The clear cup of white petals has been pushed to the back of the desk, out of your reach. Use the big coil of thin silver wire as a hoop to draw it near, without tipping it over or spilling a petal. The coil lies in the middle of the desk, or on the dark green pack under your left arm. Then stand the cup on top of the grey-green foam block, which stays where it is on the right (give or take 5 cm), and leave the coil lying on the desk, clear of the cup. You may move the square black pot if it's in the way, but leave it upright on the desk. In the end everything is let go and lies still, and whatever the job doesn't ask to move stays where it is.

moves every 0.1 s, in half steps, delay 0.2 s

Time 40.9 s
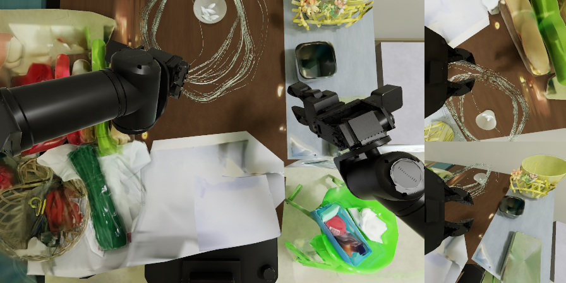C584 R552676297480588543535547419041e615602200 L481691312507598521534478591039e432573248

R495496496 L499504508501502502490
R497496495502498499500 L501502509
L503500505
hold
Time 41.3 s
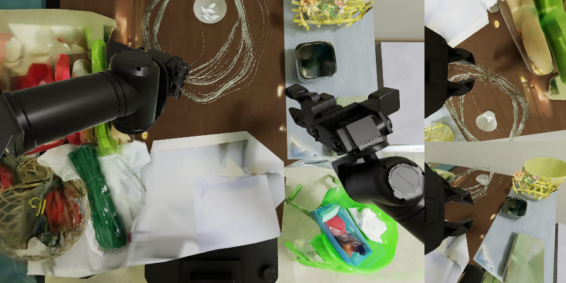C584 R551675296479587544536549421041e615603198 L481692312508598520535478591039e432575248

L501498504
L501498504
L502498503
hold
hold
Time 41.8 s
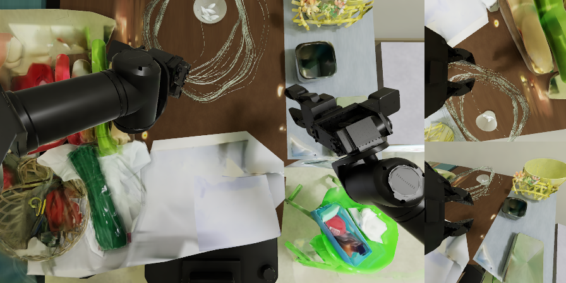C584 R551675296479587544537549421041e615603198 L481692313508598521536478591039e433575248

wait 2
R496502501 L498510501502502499490
R490504500 L497522500
R486504500 L495532496
R491502501 L495524496
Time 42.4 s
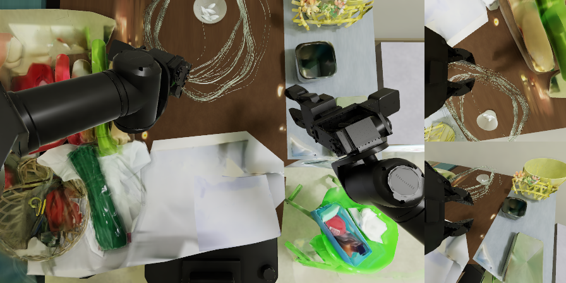C584 R550676295480587544537549421041e615603198 L481693313508597521536477590039e433576248

R492500503 L497522500
R492500503 L498526501500502500490
R490500503 L496532498
R491500504 L495534496501502502490
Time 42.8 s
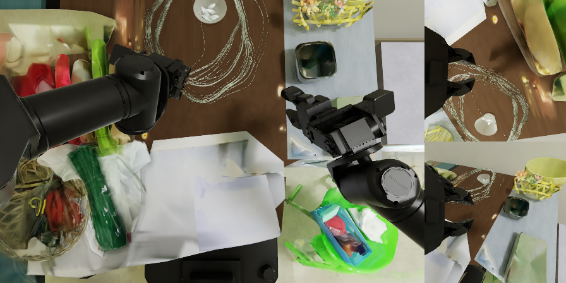C584 R548676295480587544537549421041e614604199 L481698313508597521537477590039e434579247

R492500503 L496524498e500526490
R491500504 L499522491e496524491
R488502504 L501524484
R485502503 L496526484500500500490
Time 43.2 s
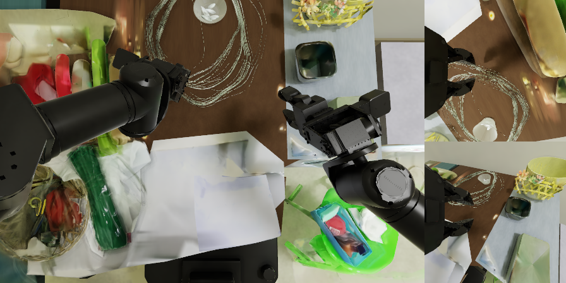C584 R547677295480587544537549421041e613605199 L480703313508597522539477589039e436584246

R487502502 L494524485
R484502502 L496514478
R482502503 L499508471
R480504502 L501504467
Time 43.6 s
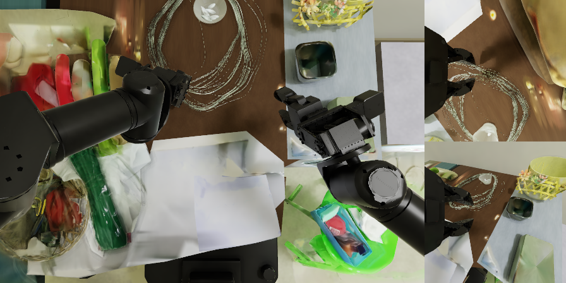C584 R544677295480587544537549421041e611606200 L480708310508597522538477589039e435587245

R481504504 L501500470
R480504502 L501500470
R480502502 L501500470500502500490
R480502502 L499500468
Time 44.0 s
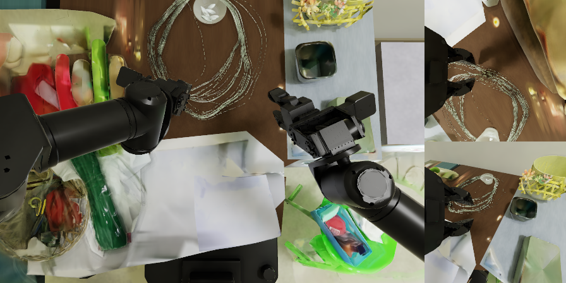C584 R540678295480587544537549421041e609608201 L480708304508597522539477589039e432586244

R480504502 L499500468
R482504503 L501500470499502498490
R482504503 L502500469
R482504503 L498500470
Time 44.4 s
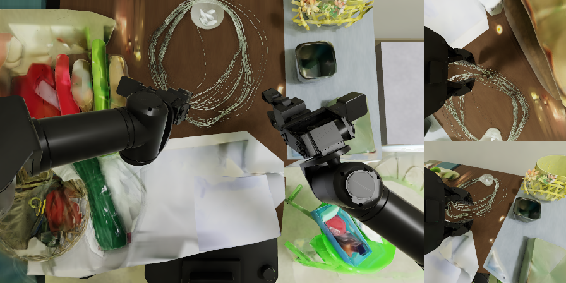C584 R536679294480587544537549421041e606610202 L481708298508597522540477589039e429585244

R481504504 L499500468500502500490
R482502503 L501500474
R485502503e484514499 L501500474
R485504503e483514497 L500500473500502500490
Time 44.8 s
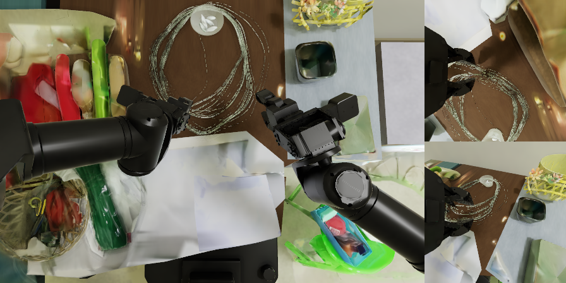C584 R533680294480587544537549421041e604612203 L481708293508597522541477588039e427584244

R481506501 L501502467500504500490
R481506501 L501500467
R483504500 L500500473500504500490
R487504502 L501500474
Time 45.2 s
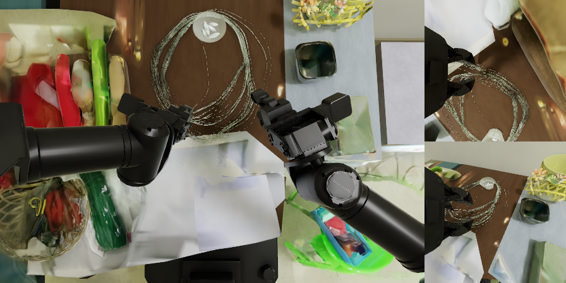C584 R530681294480587544537549421041e601614203 L482709286509597522542477588039e425584244

R486504505 L500500473500504500490
R484504504 L499500468
R484504504 L501500467
R485504503 L500500473500502500490
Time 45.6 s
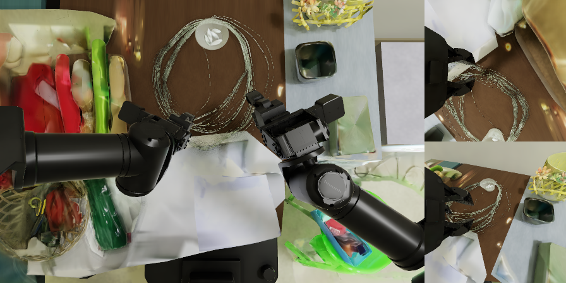C584 R527682294480587544537549421041e598615203 L482709281509597522545477586039e424584243

R489506505 L502502469
R491508509 L499502468499504498490
R493508510 L501502467
R491508509 L501502467500504500490
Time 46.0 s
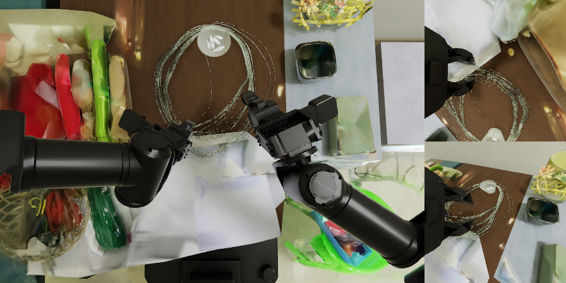C584 R524684294480588544537548421041e596617204 L483708276510597522546476586039e423584243

R491506509 L502502472
R493508507 L501502467
R493508510 L499502468497502500490
R491508509 L502502464497504500490
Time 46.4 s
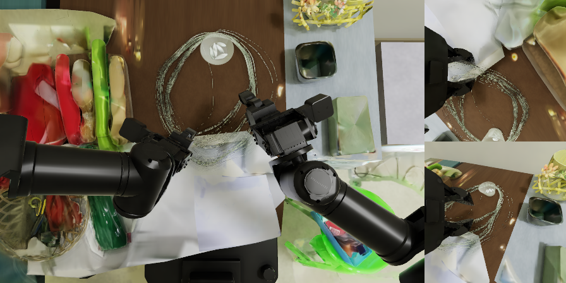C584 R523686295480588544537548421041e594617205 L483708270510597522548476585039e422584243

R491508509 L502502464
R493506507 L501502470
R493506507 L501502470500502500490
R494504509 L501502467500504500490
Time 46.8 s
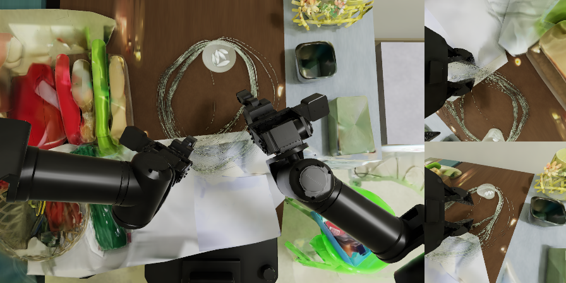C584 R522688296480588544537548421041e593618206 L484709265511597521549477584039e421585242

R494506509 L503502463
R496506508 L501502467499504498490
R495504506 L501500470
R496502505 L499502481
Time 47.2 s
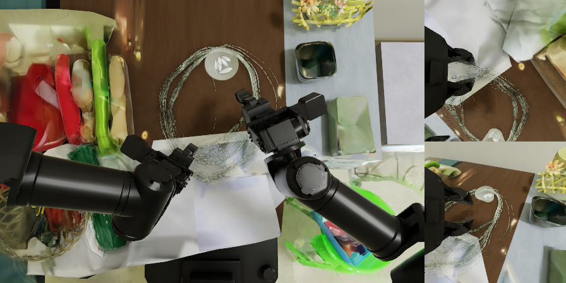C584 R521690297480587544537548421041e591618206 L485709259511597521551476583039e421586242

R496500505 L500502480
R496502505 L500500480498502501490
R496502505 L501500474
R496502505 L502500479
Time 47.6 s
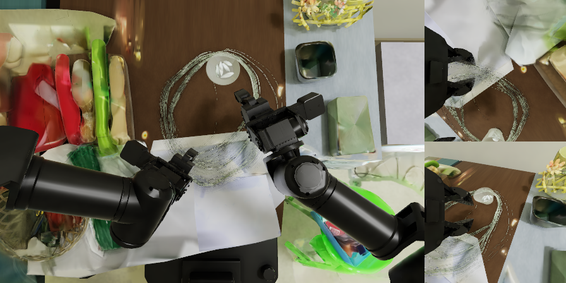C584 R521690297480587544537548421041e591619206 L485709256511597521552476582039e420586241

R497500507 L503502480
R496500505 L503502480499502498490
R498500504 L503502480
R498500504 L502500482
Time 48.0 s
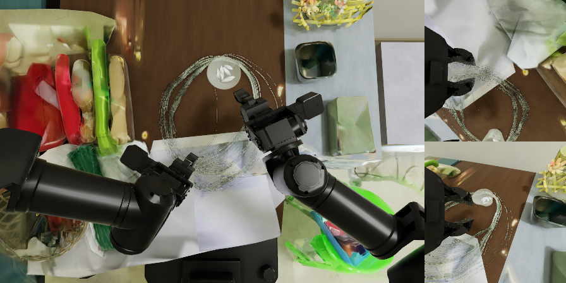C584 R520691298480587544537548421041e590619207 L485709253511597521553477582039e420587241

R498502504 L500500486500502500490
R498502504 L499500488
R498500504 L499502488
R498502504 L501502487
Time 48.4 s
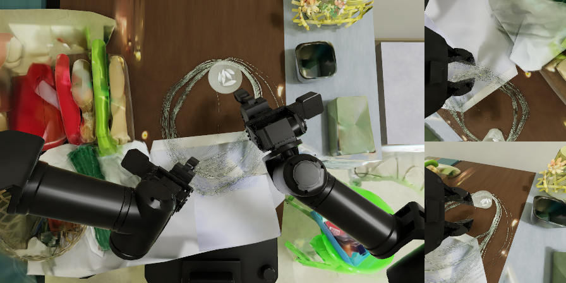C584 R520692298480587544537549421041e590619207 L485709250512597520554477581039e420588241

R496502505 L501502484
R498502504 L502500486
R496502505 L502500486500502500490
R498502504 L502500486
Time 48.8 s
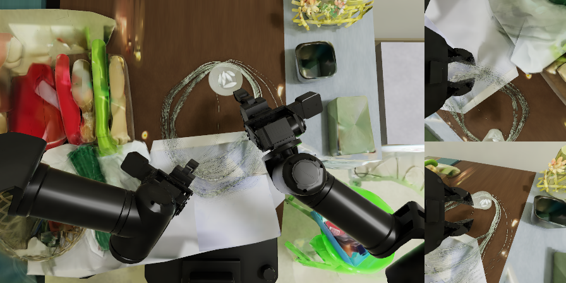C584 R520692298480587544537549421041e590619207 L485709248512597521554476581039e420588240

R498502504 L504500485
R498502504 L502500486
R498502504e494506495 L502500489
L503500493
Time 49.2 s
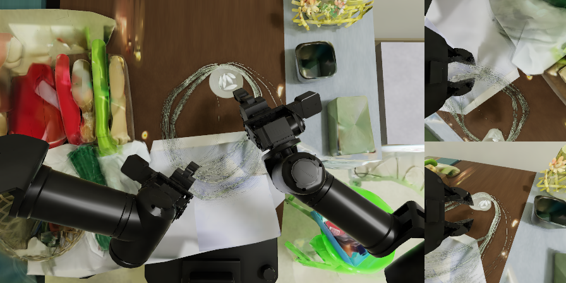C584 R520693299480587544537549421041e589619207 L485709247512597521554476581039e421589240

L502500496
L502500496
L502500496
hold
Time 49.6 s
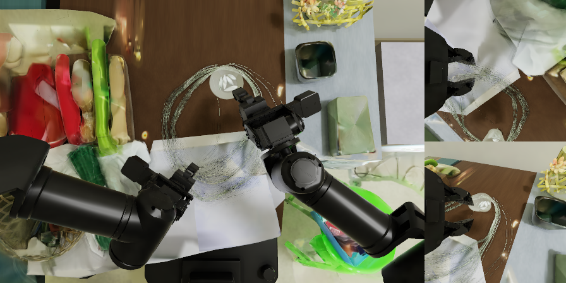C584 R520693299480587544537549421041e588620207 L485709246512597521555476580039e421589240

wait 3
R496510505497500500500
R494518512
R493518517497500500500
R493518517496500498500
R492520516
R490522517497500500500
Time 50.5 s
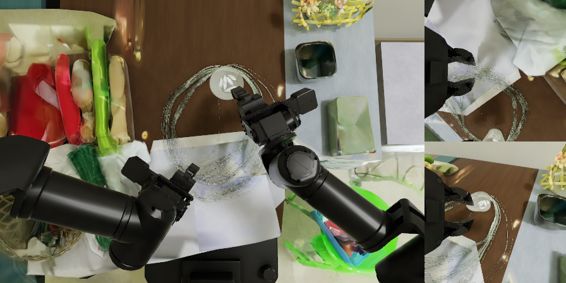C584 R519697301480589542537547420041e585620209 L485709246512597520555476580039e421589240

R494516509
R497512512
R493518515
R494518512
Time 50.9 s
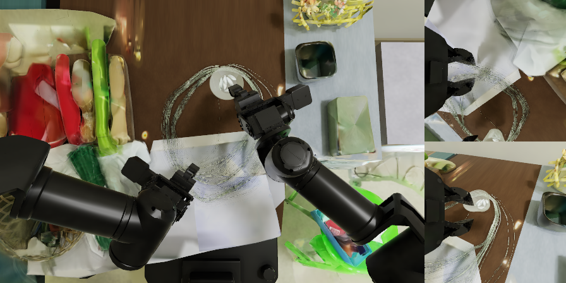C584 R517701303481589540537545419041e582620211 L485709246512597520555476580039e421589240

R495518511
R495522513
R496514508499498498460 L500500500500502500531
R498502504499498498460 L500500500500502500531
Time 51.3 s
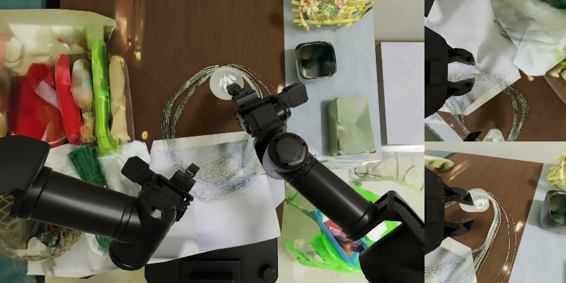C584 R516705305480589540537545419041e579620213 L485709246512597520555476580039e421589240

R498496504502500499469 L497500500500500500528
R500498503502500499488 L496502498498500501513
L496502498
L496502501
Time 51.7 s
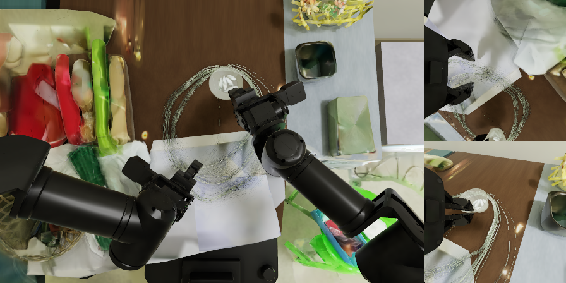C584 R516705307481589541538545419003e577620214 L486708246512597520555476580066e421589240

hold
hold
R499488498 L498486497
R499474498 L495470494
R500458503 L496452491
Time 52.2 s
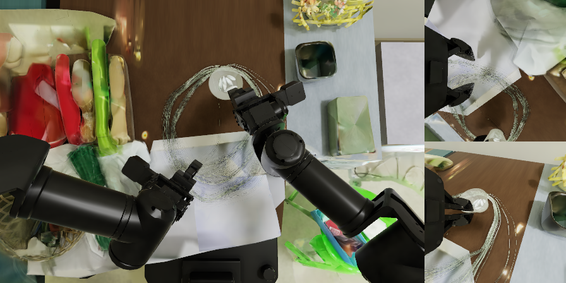C584 R516705306481590540538545419003e578620214 L485708245512597520555477580068e420588240

R500446507 L496440491
R500458510 L498452494
R499472513e501502494 L500472497
R501484509e498504494 L500484497
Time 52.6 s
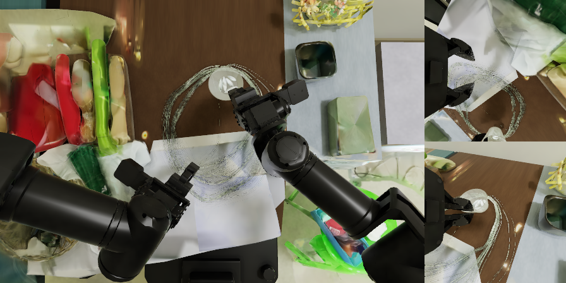C584 R516699305481590539539543419003e580619214 L484700243512597520555477580068e418584241

R499488506 L500484497
R498488504 L502486499
R499488506 L500488500
R502488506 L500488500
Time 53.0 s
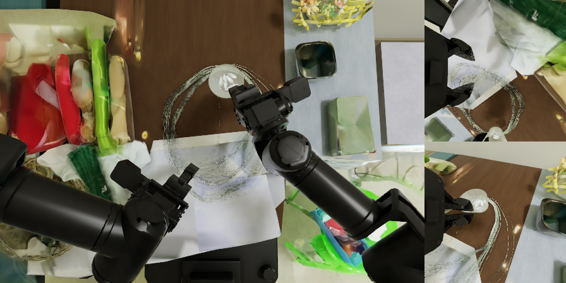C584 R516697305481590540539544419003e580620213 L483696243512597520555477580068e416582241

R503488508 L500488500
R503488508 L502488499
R503490508 L502490499
R503492508 L502490499
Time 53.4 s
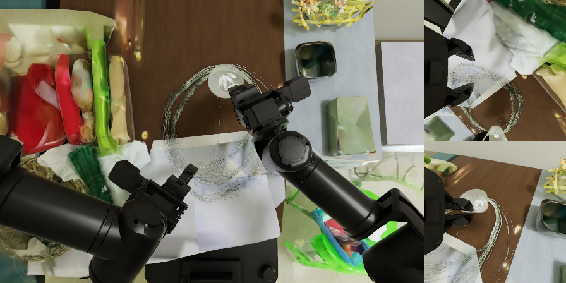C584 R516696305481590539539544419003e580620213 L483695242512597520555477580068e416581241

R503492508 L500490500
R501492509 L500488500
R502494506 L500488500
R500496503 L500488500
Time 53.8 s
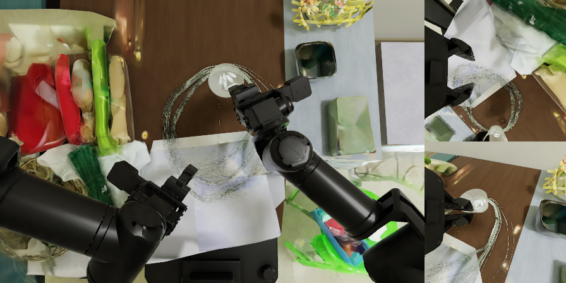C584 R516695306481590540538544419003e580619213 L483693242512597520555477580068e415581241

R500496503 L500488500
L502492499e503490505
L503496500e506492505
L504498502
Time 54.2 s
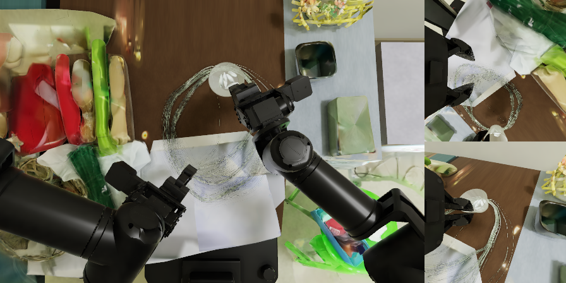C584 R516695306481590540538544419003e580619213 L483691241512597520555477580068e415580241

hold
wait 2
R515490494500502500498
R531480488500504500498
R552468480498506501498
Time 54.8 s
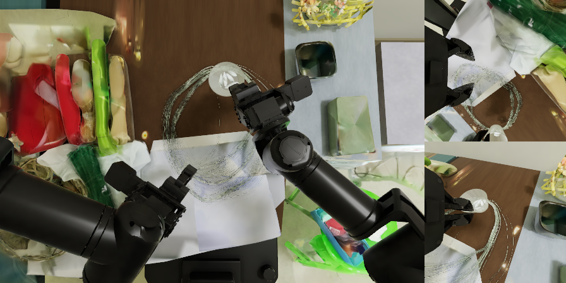C584 R516694306481589540538545419003e582619213 L483691242512597520555477580068e415579242

R563460472498506501498
R574450469500508500498
R578446464500510500498
R578444464501510502498e559488448
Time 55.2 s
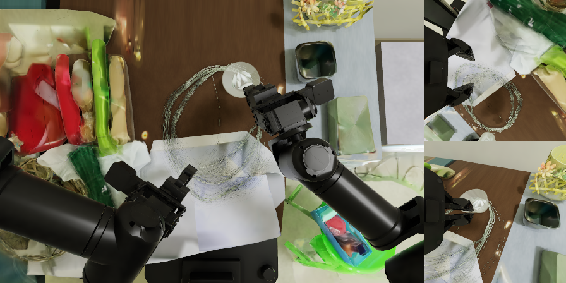C584 R525688303482590541535545418003e589618209 L483691242512597520555477580068e415579242

R580446464500508500498e556484448
R559466472500506500498
R536482484
R521492485498502501498
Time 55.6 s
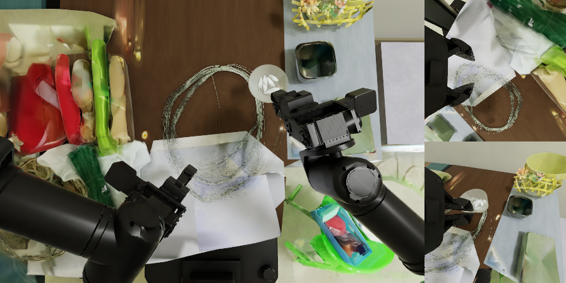C584 R543675296486589543529545416003e602614200 L483691242512597520555477580068e415579242

R525490487
R525490487498504501498
R527490486
R527492486500504500498
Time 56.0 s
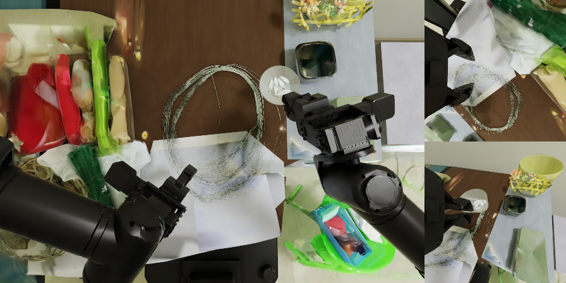C584 R548672294486589543527545415003e607612196 L483691242512597520555477580068e415579242

R516496491
R515502490
R523504488499502498498
R531506485
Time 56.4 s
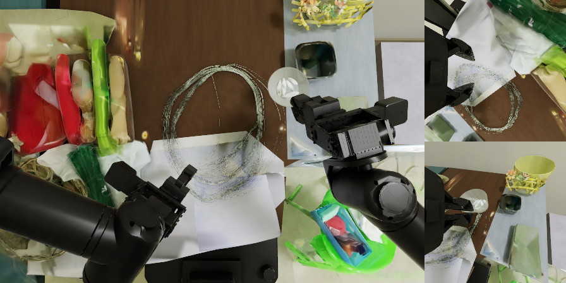C584 R552670292487589543525545415003e610610194 L483691242512597520555477580068e415579242

R527506486498504501498
R529506486
R529506486500504500498
R529504486e510496476
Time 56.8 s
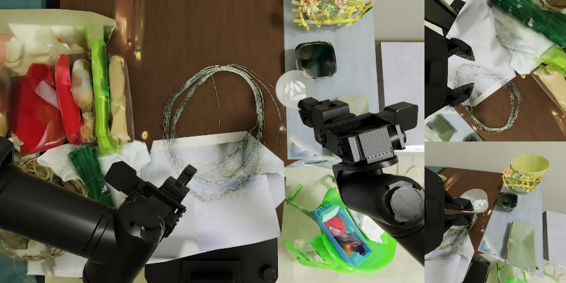C584 R557670290487589543524545414003e613608191 L483691242512597520555477580068e415579242

R526508484497502500498
R528512485497504500498
R528512485
R528512485500504500498
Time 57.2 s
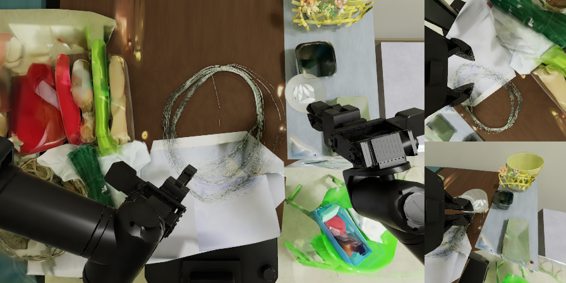C584 R563671288489589543522545413003e615606187 L483691242512597520555477580068e415579242

R528512487
R527514486498504501498
R528514485
R519510489
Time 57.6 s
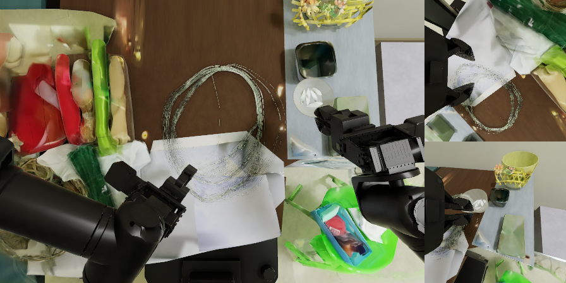C584 R568672286489589544520545413003e618604184 L483691242512597520555477580068e415579242

R519510489499502498498
R523510488
R528512485500504500498
R528512485
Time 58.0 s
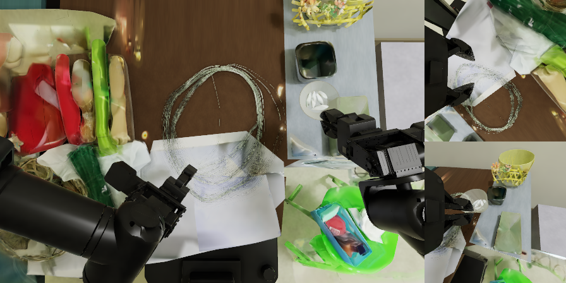C584 R572674285490589544519545413003e619602182 L483691242512597520555477580068e415579242

R526514484497504500498
R528512485e504494482
R529514486500504500498
R522512489
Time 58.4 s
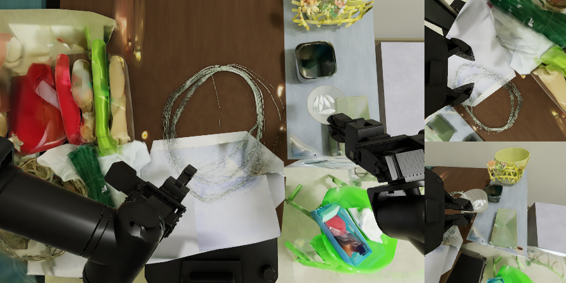C584 R577675282491589544517545412003e622599179 L483691242512597520555477580068e415579242

R521512488
R525510490497502500498
R532514487499504498498
R529514486
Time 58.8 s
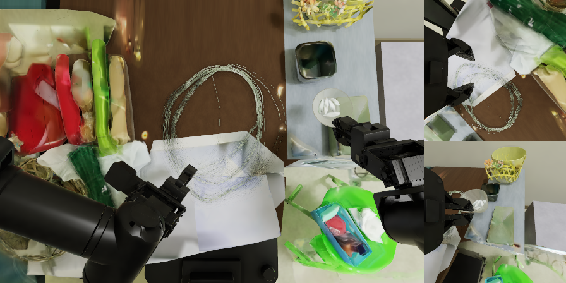C584 R581677281491589544515545412003e623598176 L483691242512597520555477580068e415579242

R529516482497504500498
R531514485
R531512485499504498498
R522510489
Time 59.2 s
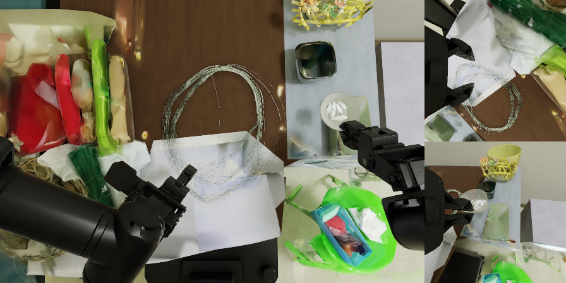C584 R586678279492589545514545412003e624595174 L483691242512597520555477580068e415579242

R521510488
R525512487498502501498
R533514484498504501498
R531514485500504500498e500496483
